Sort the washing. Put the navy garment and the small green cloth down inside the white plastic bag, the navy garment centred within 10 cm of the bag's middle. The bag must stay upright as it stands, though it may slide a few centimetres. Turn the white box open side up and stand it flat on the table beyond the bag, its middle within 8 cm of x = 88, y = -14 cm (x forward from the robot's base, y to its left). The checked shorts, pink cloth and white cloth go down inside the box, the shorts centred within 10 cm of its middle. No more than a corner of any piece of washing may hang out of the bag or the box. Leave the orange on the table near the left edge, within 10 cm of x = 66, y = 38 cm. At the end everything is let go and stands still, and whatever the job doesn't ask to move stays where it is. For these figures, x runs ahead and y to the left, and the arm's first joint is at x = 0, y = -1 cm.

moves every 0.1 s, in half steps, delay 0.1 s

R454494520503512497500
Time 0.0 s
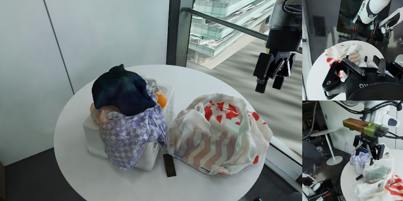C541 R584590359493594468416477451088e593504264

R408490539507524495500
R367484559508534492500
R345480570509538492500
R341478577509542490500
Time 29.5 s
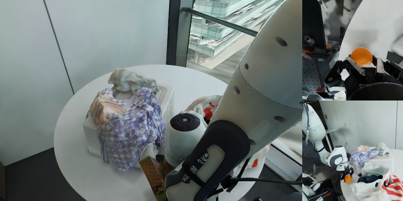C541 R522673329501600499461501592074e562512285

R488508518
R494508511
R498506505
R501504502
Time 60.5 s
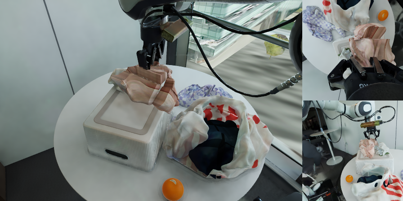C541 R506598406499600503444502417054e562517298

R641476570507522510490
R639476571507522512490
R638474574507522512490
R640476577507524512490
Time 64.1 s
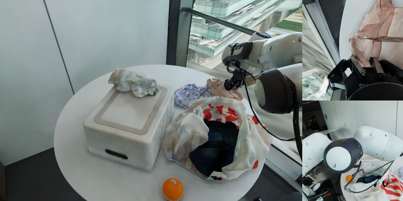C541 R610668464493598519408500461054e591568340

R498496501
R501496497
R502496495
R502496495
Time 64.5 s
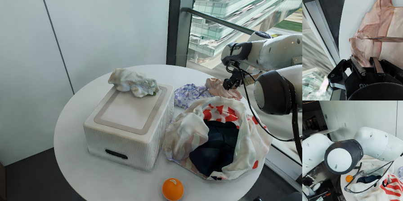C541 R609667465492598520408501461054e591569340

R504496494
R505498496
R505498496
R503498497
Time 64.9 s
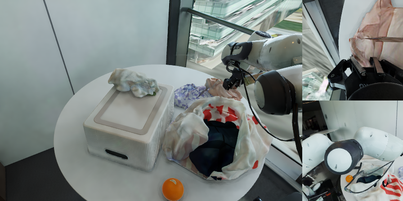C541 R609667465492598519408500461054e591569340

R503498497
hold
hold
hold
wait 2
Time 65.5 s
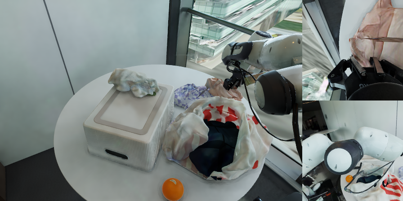C541 R610667465492598519408500461054e591569340

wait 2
R499496498500500500534
R499494498500500500534
R499494498500500500534
R499496498500500500527
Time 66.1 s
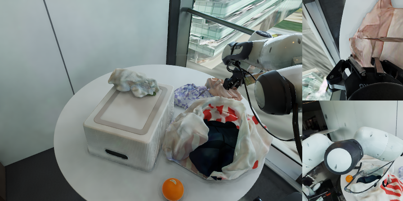C541 R610667465492598519408500461066e591569340

R497498497500500500517
R497500497500500500508
R498500496
R498500496
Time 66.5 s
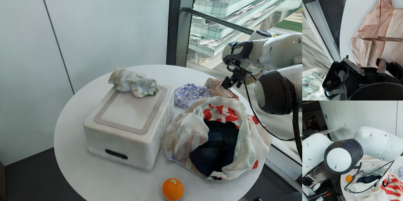C541 R610666465492598519408500461088e591569340

hold
hold
hold
hold
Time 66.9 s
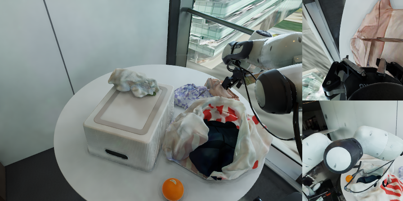C541 R610666464492598519408500461088e591568340

hold
hold
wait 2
R500450504
R501398502
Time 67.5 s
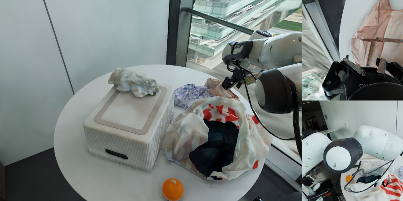C541 R610666464492598519408500461088e591567339

R500352500
R499326492
R500320485
R503326481493502499500
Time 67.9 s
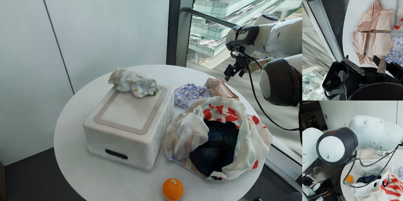C541 R609646467491597522408501460088e590559337

R497334477495502498500
R489340479497504497500
R463364474497490493500
R440384467493476490500
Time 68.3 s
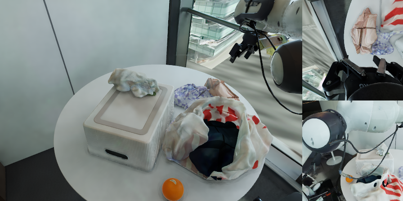C541 R608619465490597523409500459088e590548332

R411422455490454487500
R394452450487438486500
R376478444488428483500
R367492439488422483500
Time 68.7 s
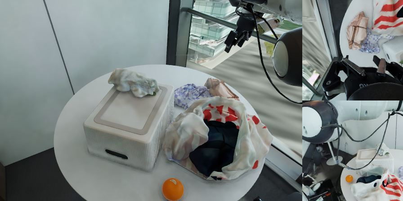C541 R593606460489598518421503439088e586541328

R361498433491420484500
R360496432491420484500
R363492428493420483500
R365490429493422483500
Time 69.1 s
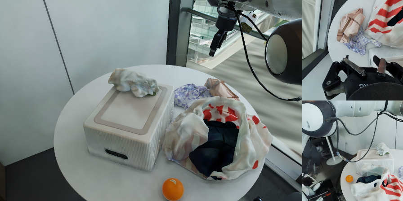C541 R570605452489599511452505412088e578537325

R366490431493422483500
R367490433494422485500
R368490437494420485500
R370490440496420485500
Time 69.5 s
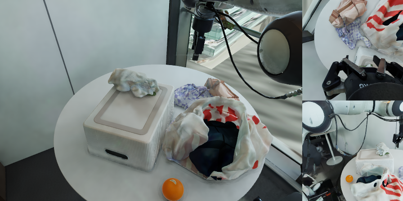C541 R546604442492600505492504400088e571533321

R372490444495422483500
R371488447497422482500
R417488468498446486500
R462488492501470491500
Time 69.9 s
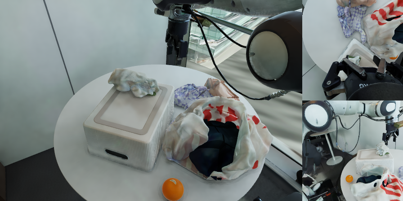C541 R523604432497600500532501405088e565533319

R503492512499488494500
R524494520500496496500
R524496520
R518496521
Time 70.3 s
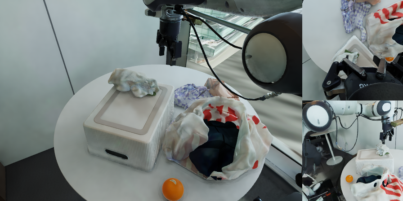C541 R519603429498600500541501409088e563533318

R508496518
R499494518
R495492513
R493490509
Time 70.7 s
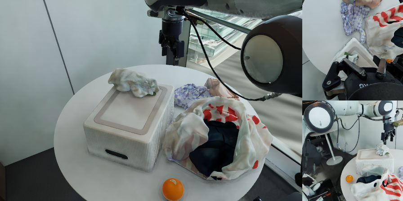C541 R522604431500600499541499409088e563534319

R495492504
R498494501
hold
hold
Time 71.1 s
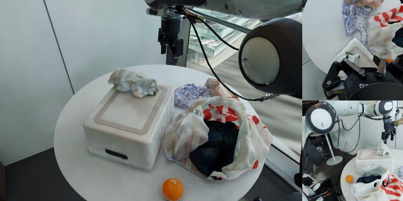C541 R521603432500600500542500409088e563535320

hold
hold
hold
hold
hold
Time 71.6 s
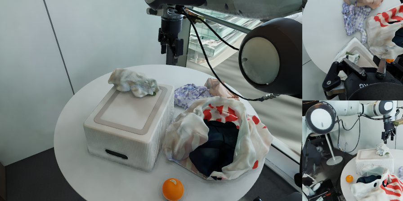C541 R521603432500600500541500409088e563535320

hold
hold
hold
hold
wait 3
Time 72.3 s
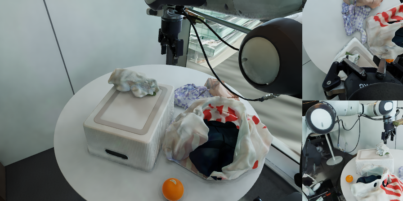C541 R521603432500600500541500409088e563535320

hold
R516542506
R532586513
R546626522
R555648527500500500500
R550658526
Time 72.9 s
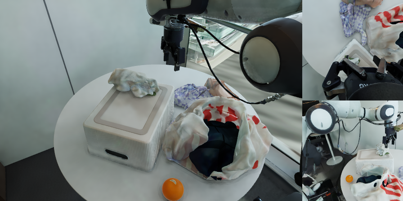C541 R525614433500600499539499408088e564536321

R543660525
R527648521
R514634518
R504604515503496503500
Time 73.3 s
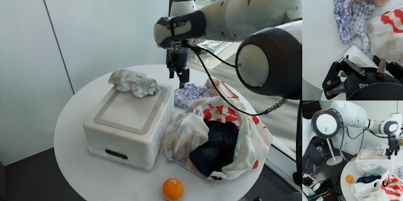C541 R532638435501600498538497408088e565541325

R499580513503496503500
R479546507503496503500
R461522499504496505500
R440508487506496504500
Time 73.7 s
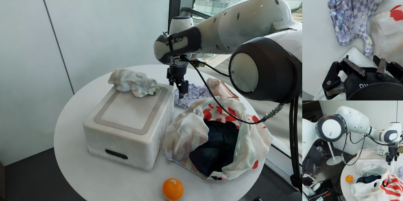C541 R531650434501600498539497408088e564545327

R426502475
R415500458
R405498441
R398496428
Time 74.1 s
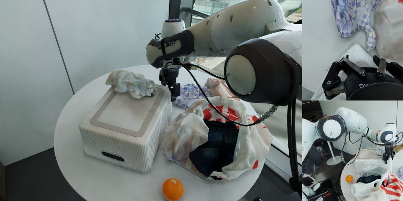C541 R521651431500600499540499408088e561545326

R396494425
R400494423
R402494424
R403494426
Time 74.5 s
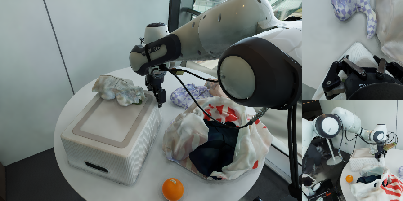C541 R505651420500600499541499409088e555542321

R404494428
R405494430
R405494430
R412496437
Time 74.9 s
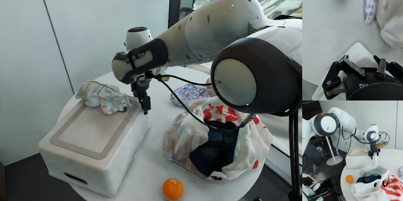C541 R490651409500600499541499409088e550540317

R420496445
R436496458
R448496466
R468496481
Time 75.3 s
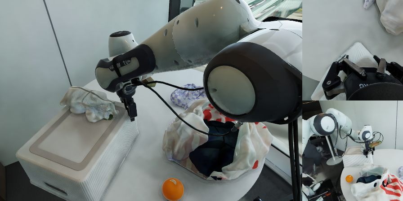C541 R477651400500600499541499409088e546540314

R483498492
R494498501
R497498503
R497498503
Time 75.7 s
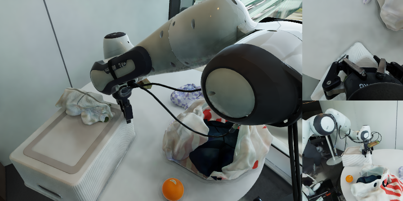C541 R475651398501600499541499409088e545540313

R497498503
R497498503
R497498503
R499498503
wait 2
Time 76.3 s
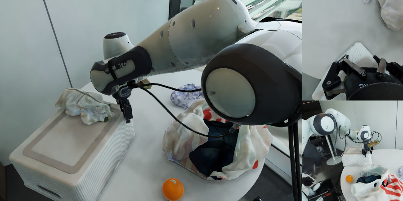C541 R474651399500600500540500408088e545540313

R503448501
R503398501
R495354498
R491326493
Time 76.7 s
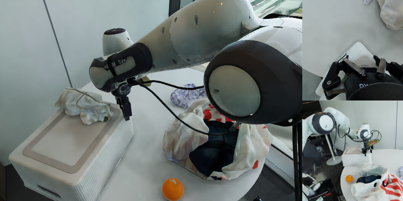C541 R473645399499600501540502408088e546537311

R476338489495510498500
R463364485496520500500
R451406486495536504500
R444434487494546507500
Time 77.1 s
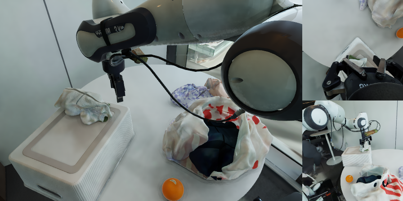C541 R469620398498600503534504406088e548531307

R437454485491554510500
R431458486492556512500
R422460485493558514500
R415462484493558514500
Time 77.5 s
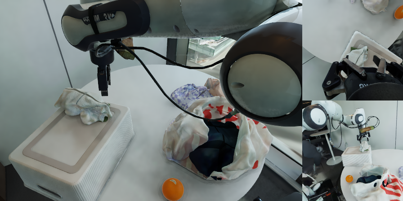C541 R460611395492600504508505400088e546530304

R409466487493558514500
R406470488493558514500
R405472491493558514500
R404472493495560513500
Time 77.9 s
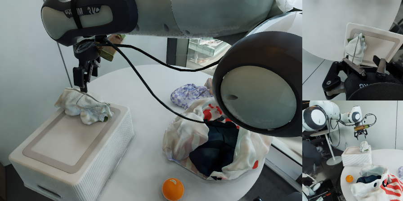C541 R447604391487599507477504403088e543531302

R430484499496542511500
R457496505496524506500
R479506511494510502500
R492508517494504502500
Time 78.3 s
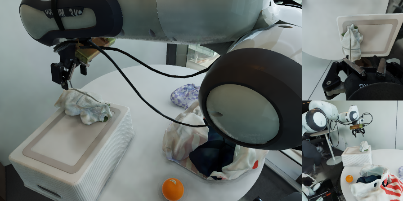C541 R438600389483598510457502410088e539534301

R494510516
R494508511
R494506507
R493498505
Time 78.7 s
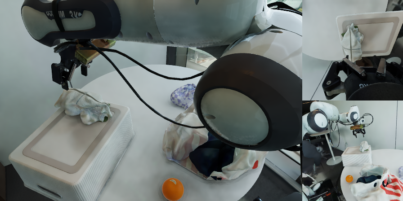C541 R438602390483598509455500411088e538536302

R495490504
R497486503
R501488502
R502494499
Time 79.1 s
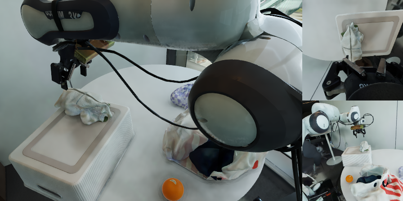C541 R437601391483598508455499411088e537538303

hold
R501502497
R501502497
R501502497
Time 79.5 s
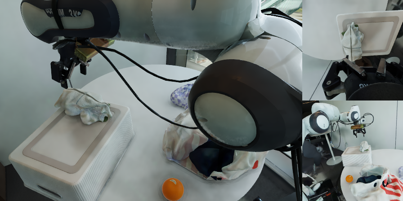C541 R437601391483598508456500410088e537538304

R501502497
R501502497
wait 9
R500550496497502493500
R499604492494504487500
R494648492494504485500
R488674497496506485500
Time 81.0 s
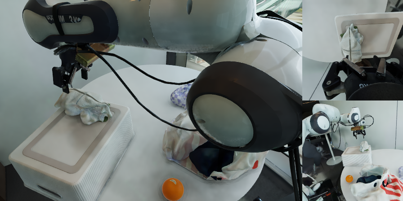C541 R438608389486599505456498410088e536540304

R481660506501506491500
R477636512505506496500
R480600513507504497500
R482574514508504499500
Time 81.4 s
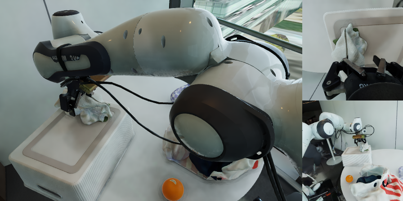C541 R437632388490600501456497410088e532548307

R486540513508504499500
R488518512506504499500
R489508509506504499500
R489508509506504499500
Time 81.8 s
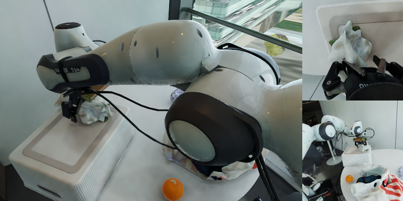C541 R436638389490600502455497411088e531551308

R489508509506504499500
R491508508506504499500
R491508508506502498500
R494508507
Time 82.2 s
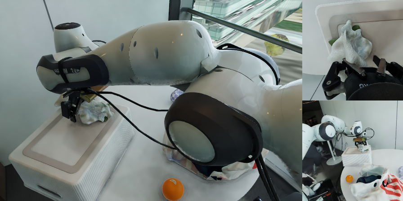C541 R435638389490599503454498411088e530551308

R496506506
R498504505
R501502506
R503498507
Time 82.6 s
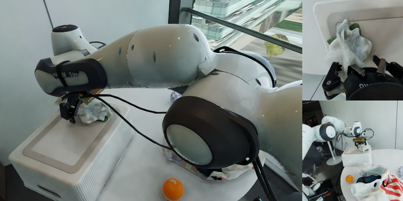C541 R434640389491600504454499411088e530553308

R502494506
R503494503
R502494499
R501496497
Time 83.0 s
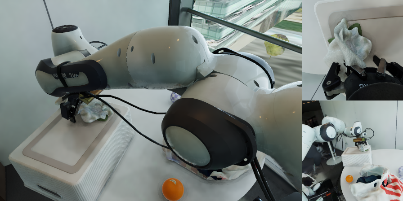C541 R435640390491599505454500411088e529553308

R503496497
R503498497
R503498497
R503498497
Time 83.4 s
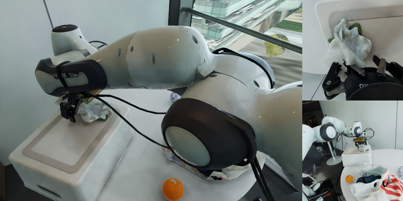C541 R434640390491599505454500411088e529553308

R503498497
R503498497
R503498497
R503498497
R503498497
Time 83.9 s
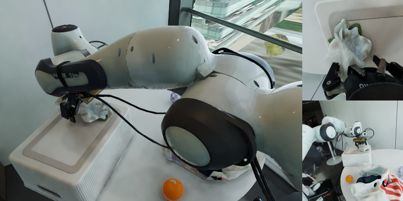C541 R435640390491599505454500411088e529553308

R501496497500500500460
R501496497500500500460
R501496497500500500460
R502502495498500501460
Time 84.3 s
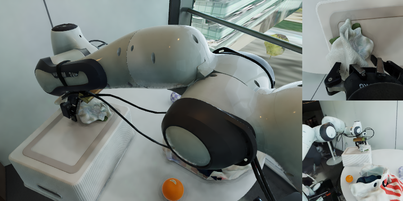C541 R434639391491599505454500411070e529553308

R502506495498500501460
R504508494497500499460
R504510494497500499460
R502510495497500499460
